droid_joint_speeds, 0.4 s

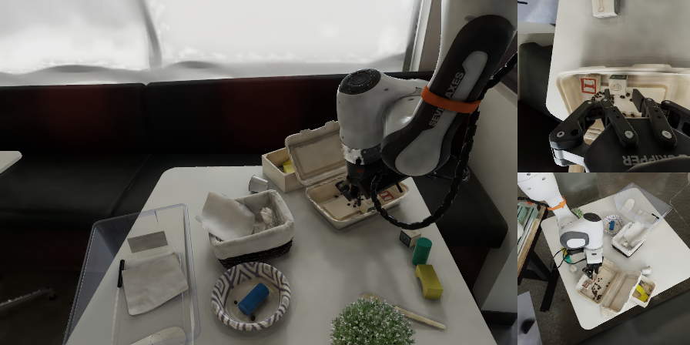R joints -6 31 -10 -127 -40 160 52, 518 -176 54, 1 -31 -95, 50 82 -27, 42. Camera 275 467 581, 56 -61 -56, -77 -64 -8

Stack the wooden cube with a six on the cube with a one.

[-0.78, -0.06, 0.59, -0.17, 0.37, 0.28, -0.64, 0.52]
